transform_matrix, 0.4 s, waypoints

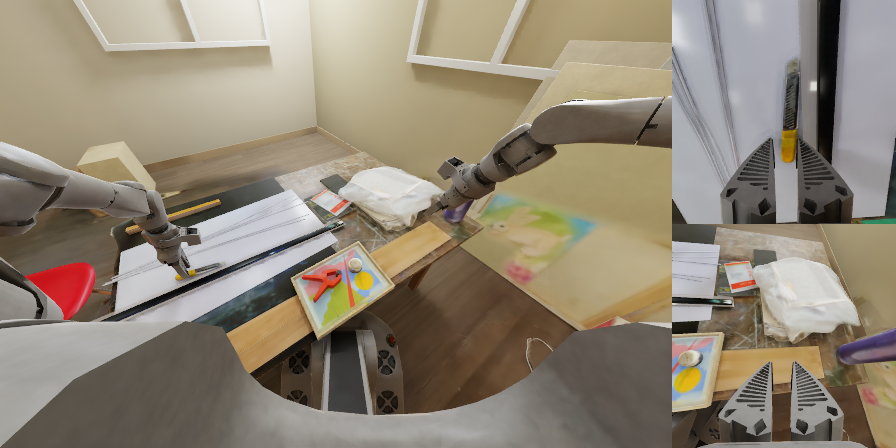R 425 -326 231, 43 9 -90, 47 -87 14, 35. L 294 624 29, -4 15 -99, -89 -45 -3, 41. Base. Head 0 45. Camera -113 26 708, 70 0 -71, 1 -100 0
right matrix: 0.772 0.466 0.432 0.425 0.478 -0.874 0.088 -0.326 0.418 0.139 -0.898 0.231; gripper: 0.035
left matrix: 0.449 -0.893 -0.043 0.294 -0.880 -0.449 0.155 0.624 -0.157 -0.032 -0.987 0.029; gripper: 0.041
base: 0.000 0.000 0.000
head: 0.000 0.786

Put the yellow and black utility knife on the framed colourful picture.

right matrix: 0.773 0.466 0.430 0.425 0.476 -0.875 0.091 -0.326 0.419 0.135 -0.898 0.231; gripper: 0.036
left matrix: 0.448 -0.893 -0.048 0.299 -0.880 -0.449 0.153 0.627 -0.158 -0.026 -0.987 0.026
base: 0.000 -0.001 0.001
head: 0.000 0.783
